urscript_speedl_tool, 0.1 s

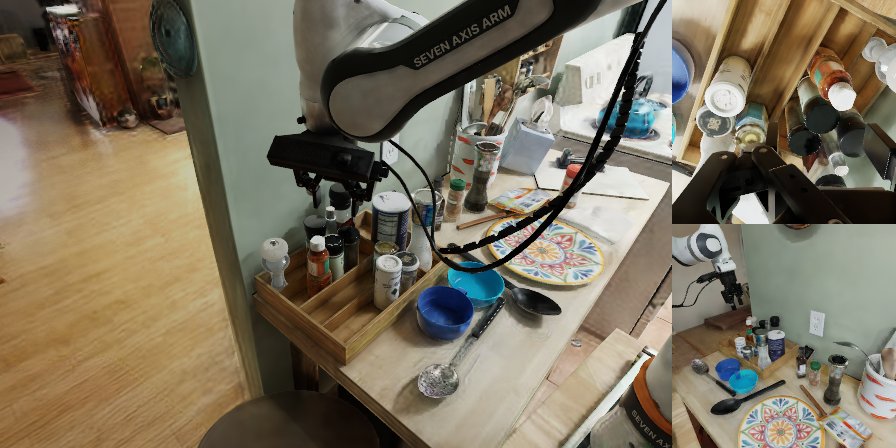R -3 380 588, 2 99 17, -94 -4 34, 65. Camera 634, -1 58 82, 100 1 0

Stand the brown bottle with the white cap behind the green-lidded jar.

speedl(in_tool([0.009, 0.068, 0.104, 0.27, -0.18, 0.98]), a=5)
rq_move(66)
